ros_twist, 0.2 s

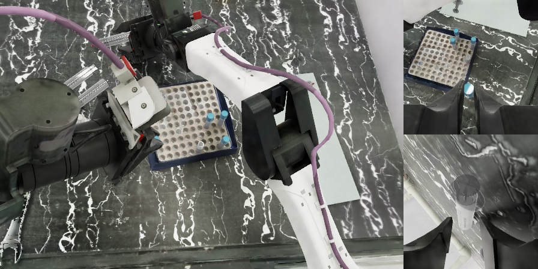R 553 104 23, 55 49 -68, -61 -32 -73, 36. L 227 15 227, 49 -79 -38, -85 -53 -1, 14. Camera 23 15 703, 41 -13 -90, 1 -99 14

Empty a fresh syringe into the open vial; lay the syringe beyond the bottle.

right_twist: {linear: {x: -0.033, y: -0.041, z: 0.059}, angular: {x: -0.27, y: -0.21, z: 0.21}}
right_gripper: {position: 0.036}
left_twist: {linear: {x: 0.030, y: -0.078, z: 0.068}, angular: {x: -0.46, y: -0.49, z: -0.33}}
left_gripper: {position: 0.000}
